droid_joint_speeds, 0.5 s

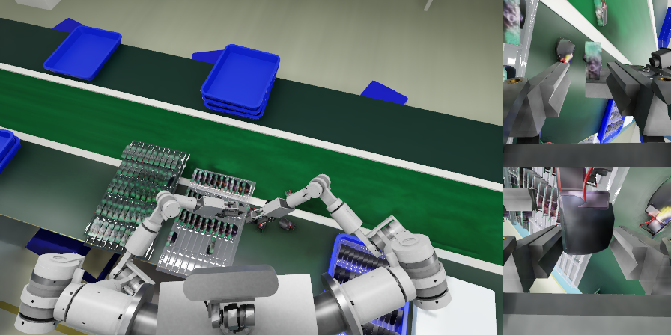R joints 123 -76 -110 -82 63 80 35, 355 -59 128, -4 64 -77, 6 -77 -64, 46. L joints 64 102 -72 -90 -39 75 -48, 384 3 169, 5 -76 -64, 5 -64 76, 38. Camera -84 -30 1399, 49 -2 -87, -5 -100 0

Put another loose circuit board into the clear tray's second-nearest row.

[0.02, -0.04, -0.01, -0.01, -0.04, 0.01, 0.04, 0.46, 0.00, 0.00, 0.00, 0.00, 0.00, 0.00, 0.00, 0.47]
